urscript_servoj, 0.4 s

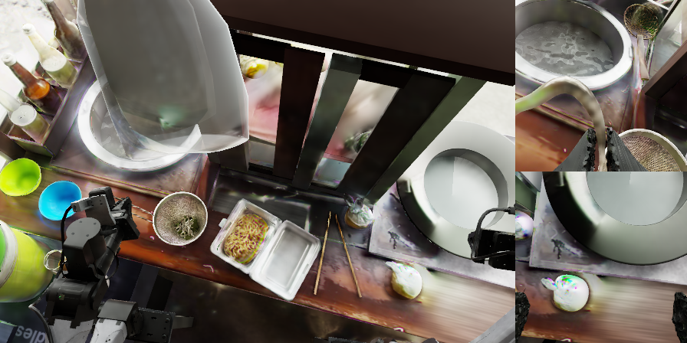R joints -41 90 110 -89 -17 -38, 269 -475 308, 45 0 -89, 0 -100 0, 94. L joints 1 37 43 -35 -2 -18, 259 320 247, 87 5 -49, 20 -95 25, 10. Camera 53 -15 1065, 37 5 -93, 14 -99 0
servoj([-0.7192, 1.5645, 1.9195, -1.5604, -0.2956, -0.6638]) # right
rq_move(0) # right
servoj([0.0217, 0.6442, 0.7446, -0.6130, -0.0355, -0.3202]) # left
rq_move(227) # left

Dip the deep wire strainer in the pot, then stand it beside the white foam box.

servoj([0.0163, 0.6122, 0.7728, -0.7060, -0.0424, -0.3176]) # left
rq_move(77) # left
